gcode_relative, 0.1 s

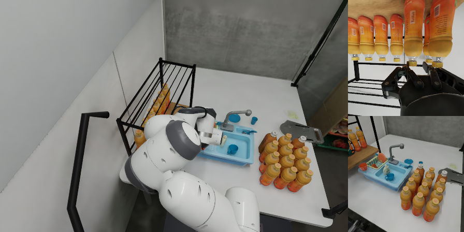R 493 342 309, 27 94 -22, -96 27 -1, 51. Camera -149 173 1152, 65 9 -76, 13 -99 0

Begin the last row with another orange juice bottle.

G91 G1 X-0.2 Y-0.3 Z0.1 A0.0 B0.0 C0.0 S51.6
